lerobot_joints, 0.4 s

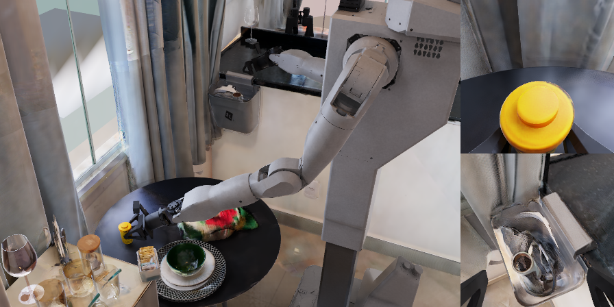R joints -9 -33 -9 77 -37 -37 -12, 671 -628 278, 75 -33 -57, -40 -91 -1, 88. L joints 21 1 17 -41 3 -7 -15, 720 428 54, 79 48 -39, 52 -85 1, 42. Torso joints -100. Base. Camera -197 1527 1349, 34 -75 -56, -91 -41 0
{"right_j1.pos": -8.6, "right_j2.pos": -32.7, "right_j3.pos": -8.9, "right_j4.pos": 77.0, "right_j5.pos": -37.4, "right_j6.pos": -36.6, "right_j7.pos": -11.7, "right_grip.pos": 98, "left_j1.pos": 20.7, "left_j2.pos": 1.4, "left_j3.pos": 16.6, "left_j4.pos": -40.9, "left_j5.pos": 2.5, "left_j6.pos": -7.0, "left_j7.pos": -15.3, "left_grip.pos": 47, "t1.pos": -100.0, "forward.pos": 0.0, "left.pos": 0.0, "turn_left.pos": 0.0}

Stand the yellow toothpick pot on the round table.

{"right_j1.pos": -8.6, "right_j2.pos": -32.7, "right_j3.pos": -8.9, "right_j4.pos": 77.0, "right_j5.pos": -37.4, "right_j6.pos": -36.6, "right_j7.pos": -11.7, "right_grip.pos": 100, "left_j1.pos": 23.2, "left_j2.pos": 2.5, "left_j3.pos": 16.6, "left_j4.pos": -35.0, "left_j5.pos": 2.4, "left_j6.pos": -10.6, "left_j7.pos": -15.3, "left_grip.pos": 84, "t1.pos": -100.0, "forward.pos": 0.0, "left.pos": 0.0, "turn_left.pos": 0.0}
